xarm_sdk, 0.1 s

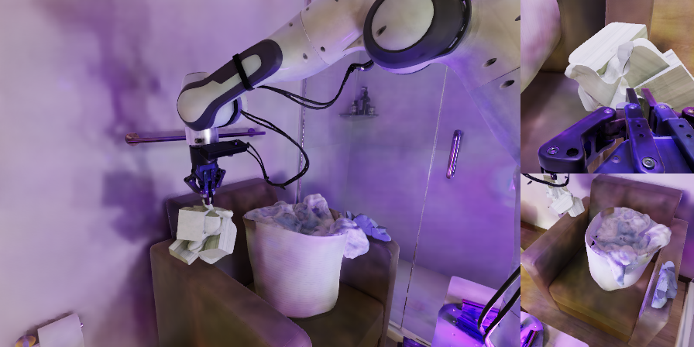R 700 102 192, 0 -7 -100, 1 100 -7, 10. Camera 116 532 439, 65 -73 -23, -75 -66 1
arm.set_servo_cartesian([699.9, 102.4, 192.3, -175.7, 0.0, 179.6])
arm.set_gripper_position(95)

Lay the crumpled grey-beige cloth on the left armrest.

arm.set_servo_cartesian([704.0, 103.1, 187.8, -175.9, 0.3, 179.5])
arm.set_gripper_position(0)
